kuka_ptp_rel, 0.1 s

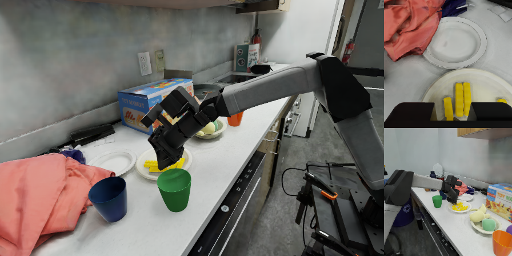R joints 9 124 103 -21 -5 -4, 564 97 19, 72 20 -66, 26 -97 -1, 9. Camera 288 473 374, 37 -81 -45, -92 -39 -5

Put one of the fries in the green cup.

PTP_REL {A1 -0.02, A2 -0.30, A3 2.46, A4 -2.59, A5 -0.03, A6 -0.05}
GRIP(0.0)
